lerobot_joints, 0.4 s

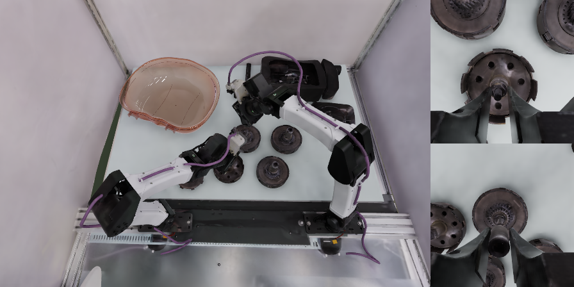R joints 38 111 98 -43 -5 -8, 360 3 158, 39 44 -81, 75 -66 0, 25. L joints -48 74 38 -9 0 0, 219 67 88, 47 -52 -71, -74 -67 0, 21. Camera -156 64 950, 46 6 -88, 2 -100 -6
{"right_j1.pos": 38.4, "right_j2.pos": 110.6, "right_j3.pos": 97.8, "right_j4.pos": -42.7, "right_j5.pos": -5.4, "right_j6.pos": -7.9, "right_grip.pos": 29, "left_j1.pos": -47.8, "left_j2.pos": 74.0, "left_j3.pos": 37.7, "left_j4.pos": -9.5, "left_j5.pos": 0.5, "left_j6.pos": 0.0, "left_grip.pos": 24}

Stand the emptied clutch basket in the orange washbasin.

{"right_j1.pos": 38.4, "right_j2.pos": 110.6, "right_j3.pos": 97.8, "right_j4.pos": -42.7, "right_j5.pos": -5.4, "right_j6.pos": -7.9, "right_grip.pos": 0, "left_j1.pos": -47.8, "left_j2.pos": 75.1, "left_j3.pos": 38.1, "left_j4.pos": -8.8, "left_j5.pos": 0.5, "left_j6.pos": 0.0, "left_grip.pos": 20}
